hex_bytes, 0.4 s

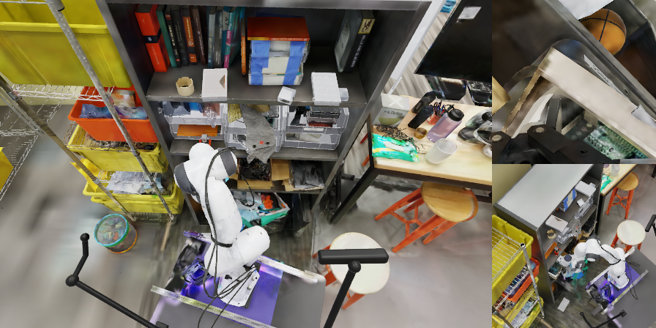R -218 1378 761, 1 97 23, -74 17 -66, 88. Camera 1232, 0 84 54, 100 0 0

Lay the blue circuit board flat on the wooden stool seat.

81381C875800800800012
